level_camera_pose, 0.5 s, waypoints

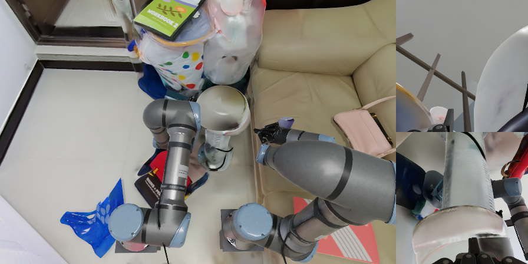R 282 940 537, -61 59 53, -65 1 -76, 0. L 32 973 747, 22 -96 18, 75 5 -67, 46. Camera 1492, 2 87 49, 100 -2 0
R570735384439559553435501424000 L508743437522404518575505433046

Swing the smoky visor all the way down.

R571734384439559553435501424000 L508743437523404518574506433046
